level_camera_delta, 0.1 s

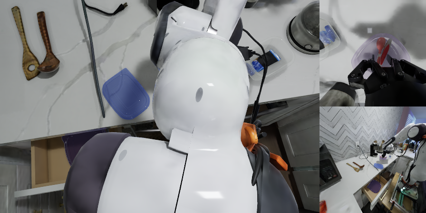R 140 737 393, -1 100 8, -99 0 -16, 49. Camera 763, 0 96 27, 100 0 0

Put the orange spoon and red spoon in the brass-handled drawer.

R499499500500500500459
